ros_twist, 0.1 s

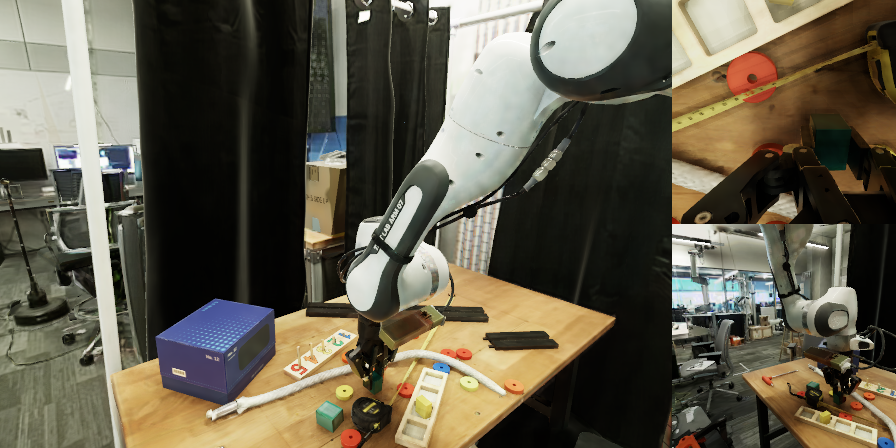R 537 -45 32, 2 0 -100, 11 99 0, 22. Camera 123 463 531, 69 -68 -25, -70 -71 -1

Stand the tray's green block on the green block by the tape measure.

twist: {linear: {x: 0.002, y: 0.003, z: -0.004}, angular: {x: 0.00, y: 0.00, z: 0.00}}
gripper: {position: 0.000}
